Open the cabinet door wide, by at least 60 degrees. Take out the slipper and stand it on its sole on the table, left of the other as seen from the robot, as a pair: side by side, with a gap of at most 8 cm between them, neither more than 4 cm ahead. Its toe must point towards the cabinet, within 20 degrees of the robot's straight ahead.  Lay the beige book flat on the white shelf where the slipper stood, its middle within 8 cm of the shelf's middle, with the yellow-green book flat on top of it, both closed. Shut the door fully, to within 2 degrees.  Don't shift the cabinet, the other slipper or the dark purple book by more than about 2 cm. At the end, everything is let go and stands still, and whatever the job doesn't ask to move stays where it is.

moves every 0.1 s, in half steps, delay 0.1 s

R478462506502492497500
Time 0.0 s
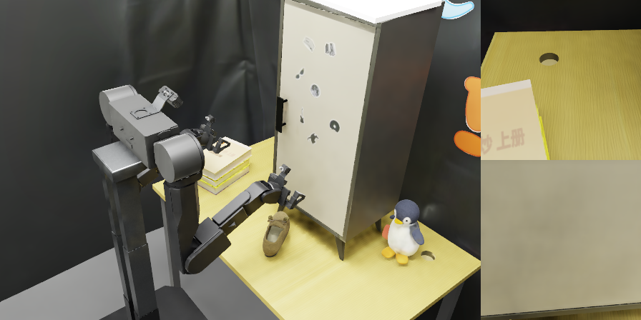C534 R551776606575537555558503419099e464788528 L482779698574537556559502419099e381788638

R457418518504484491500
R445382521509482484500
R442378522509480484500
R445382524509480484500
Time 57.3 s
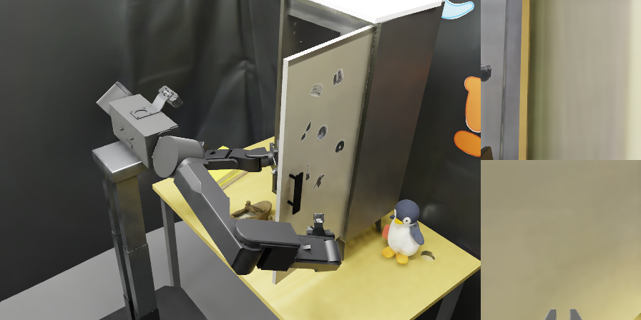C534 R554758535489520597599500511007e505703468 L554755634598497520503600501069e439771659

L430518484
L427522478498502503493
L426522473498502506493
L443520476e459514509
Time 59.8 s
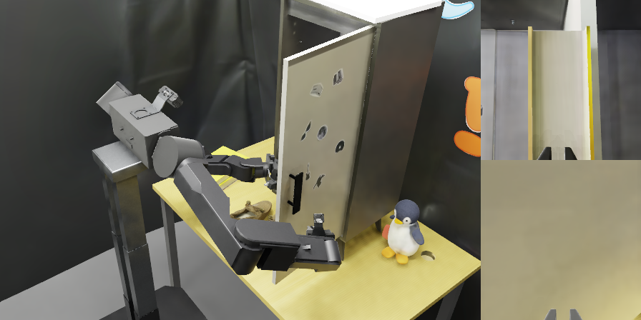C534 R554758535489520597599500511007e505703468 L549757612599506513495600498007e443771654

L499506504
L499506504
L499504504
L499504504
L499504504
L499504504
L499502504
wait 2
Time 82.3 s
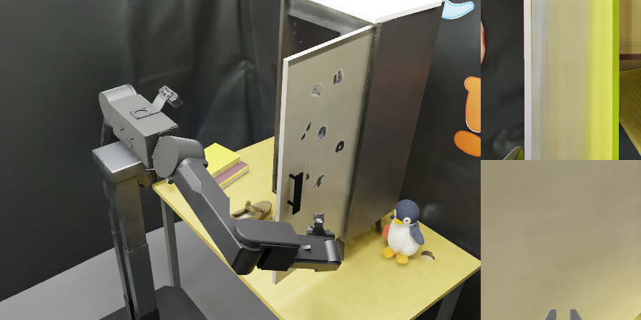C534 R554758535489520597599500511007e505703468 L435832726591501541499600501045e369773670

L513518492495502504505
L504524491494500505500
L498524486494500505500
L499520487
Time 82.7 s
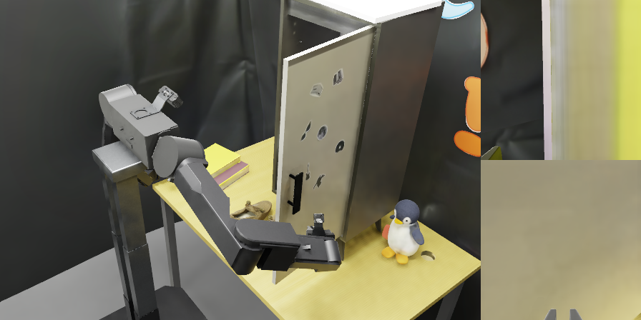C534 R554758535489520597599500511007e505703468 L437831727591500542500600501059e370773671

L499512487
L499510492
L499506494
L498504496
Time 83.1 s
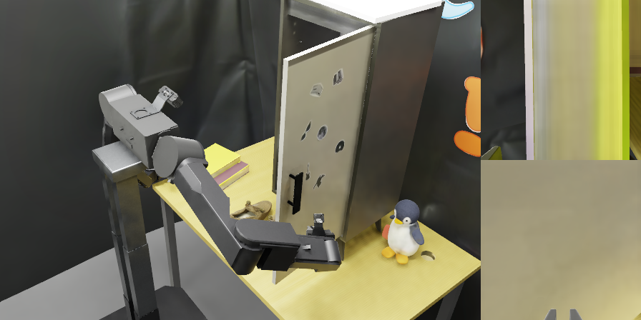C534 R554758535489520597599500511007e505703468 L438832726591501542499600500059e370774670

L497504498
L497502498
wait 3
L518500493
L535500486
L532496486
L520494490
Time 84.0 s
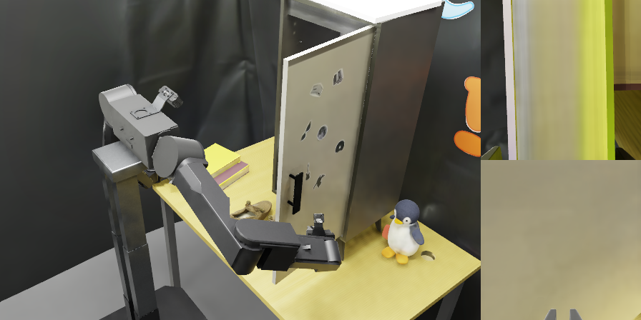C534 R554758535489520597599500511007e505703468 L440834724591503542497600499059e371774670

L509492501502500497460
L505492504502500497460
L505494504501500498460
L506498502498500499466
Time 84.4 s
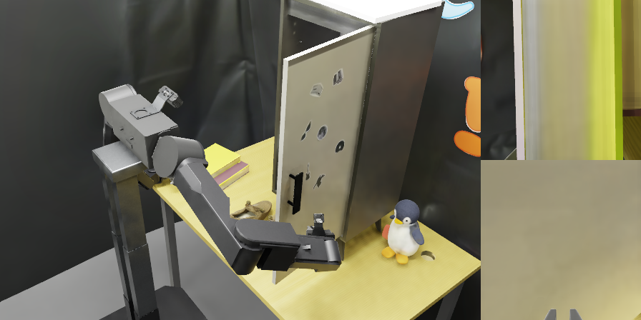C534 R554758535489520597599500511007e505703468 L441833724591501542498600500035e371774670

L506498502498500499466
L505500504500500500466
L505474504501500498490
L505448504502500494490
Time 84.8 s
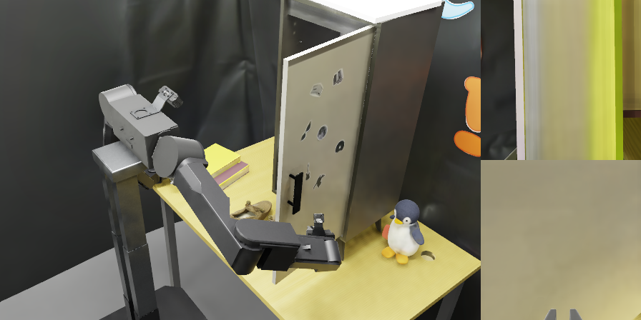C534 R554758535489520597599500511007e505703468 L442833724590502543498600499035e370774670

L497424498506506492490
L482416501510504493490
L493424510511504491490
L509436514511504488490
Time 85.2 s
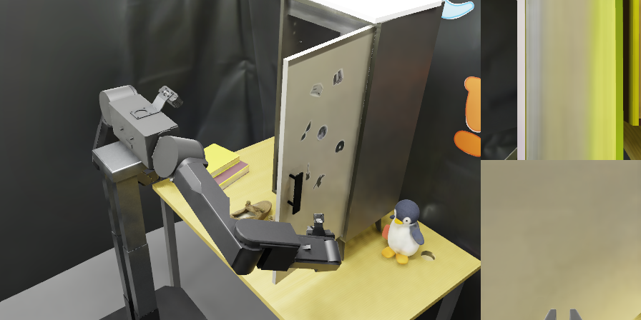C534 R554758535489520597599500511007e505703468 L440829721591505542496600496035e362770670

L514448515509502487490
L508456516510500490490
L507456518510500490490
L507456518510500490490
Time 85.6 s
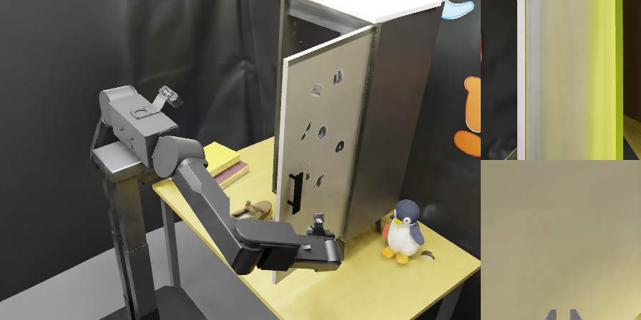C534 R554758535489520597599500511007e505703468 L441827721591504541497600497035e360769670

L507464518508500493490
L501472518506498495490
L498482516
L502488511
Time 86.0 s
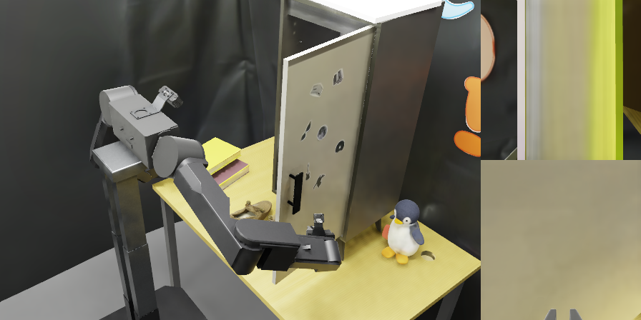C534 R554758535489520597599500511007e505703468 L442823722592500540500600500035e360769671

L504494505
L505496504
L505496504
L505496504
L503496502
hold
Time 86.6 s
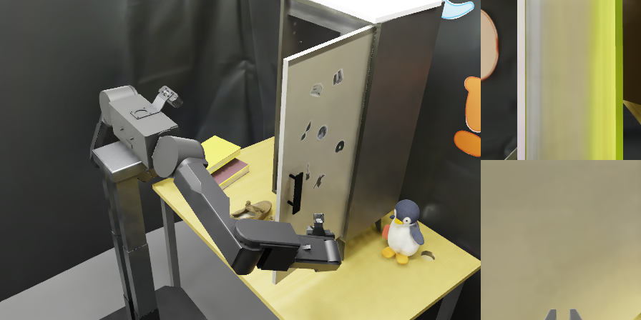C534 R554758535489520597599500511007e505703468 L442822723591499541501600501035e359768671

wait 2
L508464469500508500490
L513428438500516500490
L510402401500528497490
L512416382496530499490
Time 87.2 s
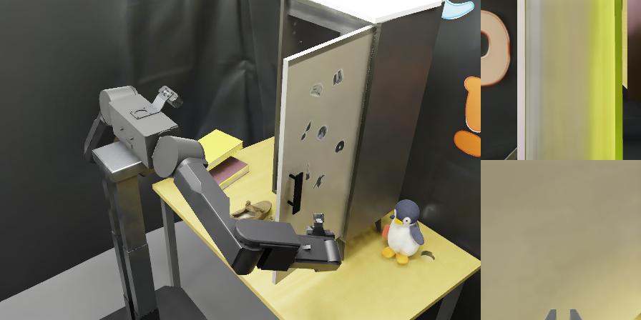C534 R554758535489520597599500511007e505703468 L444811721592497538502600503035e354763674

L513430378493528502490
L509426383493528502490
L507418392496526499490
L509412393496524499490
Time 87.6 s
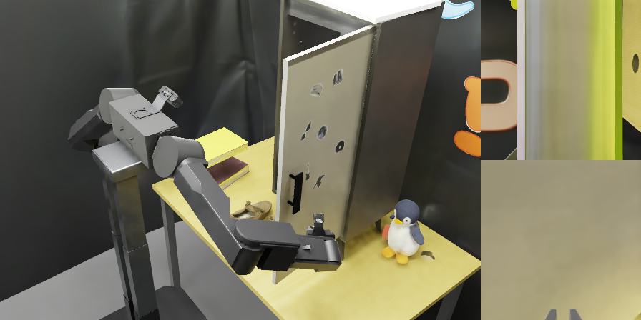C534 R554758535489520597599500511007e505703468 L447794703597498522501600502035e343750678

L509416390494524501490
L506416390494526501490
L506416393494524501490
L507416396496524499490
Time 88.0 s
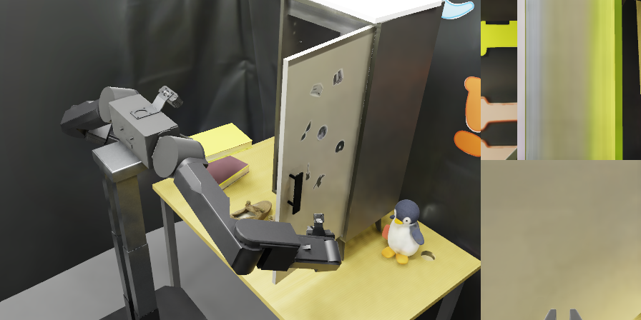C534 R554758535489520597599500511007e505703468 L451776687600499508501600502035e338738683

L511416394496524499490
L513420391496520499490
L518428387494518498490e500504497
L523430383491518499490
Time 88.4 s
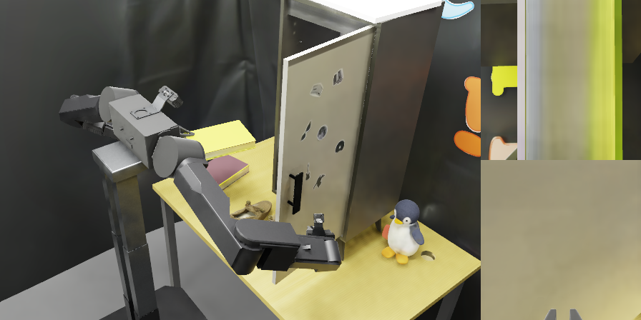C534 R554758535489520597599500511007e505703468 L455760670600500494500600503035e338731688

L527438398494512495490
L531440411493508490490
L530452415491508491490
L519470437492506494490
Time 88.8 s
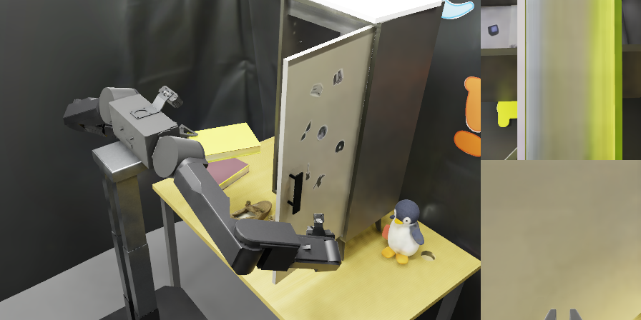C534 R554758535489520597599500511007e505703468 L460751654599502487499600503035e342737687

L520470438492504494490
L526474430495502496490
L533468415490504493490
L521462431490506490490
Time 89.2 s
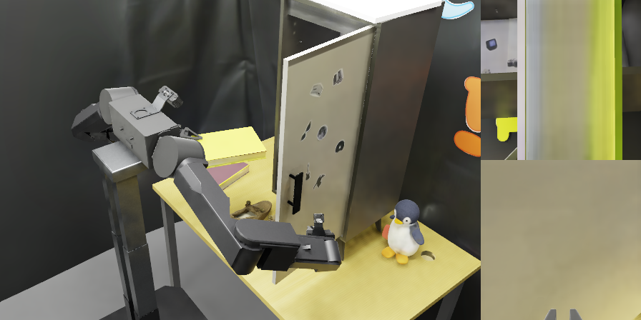C534 R554758535489520597599500511007e505703468 L464750646599504487497600504035e347746685

L521462434493506490490
L526474430496502495490
L535472414489504495490
L522464429489506492490e571564470
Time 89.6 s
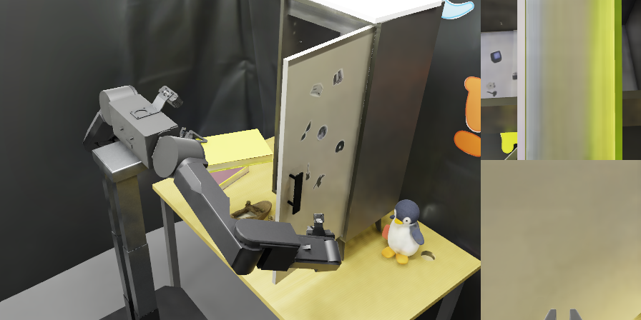C534 R554758535489520597599500511007e505703468 L471747634599504486497600504035e359760681

L520458433491506489490e574554473
L525468429495504494490
L535470412491506496490
L520466428490506493490
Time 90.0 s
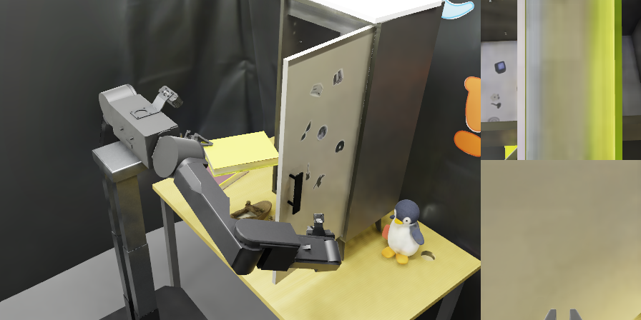C534 R554758535489520597599500511007e505703468 L476744624599503486498600504035e373771675

L530462442491504491490
L545470449495502494490
L563472434492504494490e621536450
L541480451494504495490e584520467
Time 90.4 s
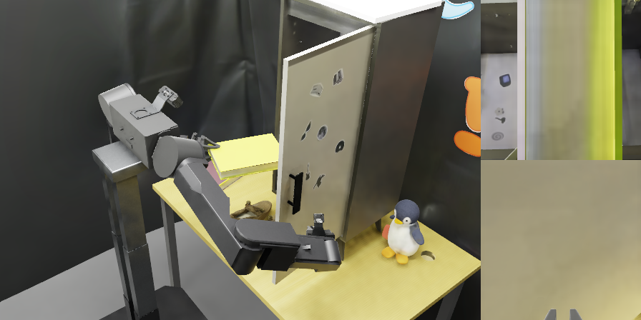C534 R554758535489520597599500511007e505703468 L484739615599500486500600503035e389778668

L547496477496504499490
L560506496
L582502510
L558492505495496496490
